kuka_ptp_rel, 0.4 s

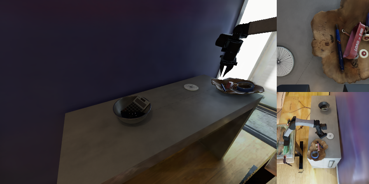R joints -3 125 114 -69 11 57, 441 -20 146, 14 -20 -97, -88 -48 -3, 13. Camera 129 759 431, 75 -41 -51, -50 -87 -3

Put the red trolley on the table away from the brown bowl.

PTP_REL {A1 -12.87, A2 8.53, A3 12.91, A4 -10.18, A5 -5.99, A6 2.17}
GRIP(42.5)
